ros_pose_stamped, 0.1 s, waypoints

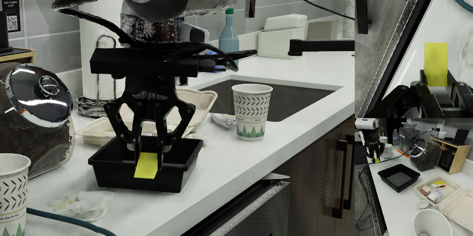R 227 438 86, -1 2 -100, -9 100 2, 29. Camera -592 232 366, 95 19 -25, 19 -98 0
pose: {position: {x: 0.2273, y: 0.4377, z: 0.0859}, orientation: {x: 0.046, y: -0.999, z: -0.012, w: 0.003}}
gripper: {position: 0.0294}

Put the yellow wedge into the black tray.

pose: {position: {x: 0.2286, y: 0.4317, z: 0.0968}, orientation: {x: 0.037, y: -0.999, z: 0.003, w: 0.002}}
gripper: {position: 0.0001}
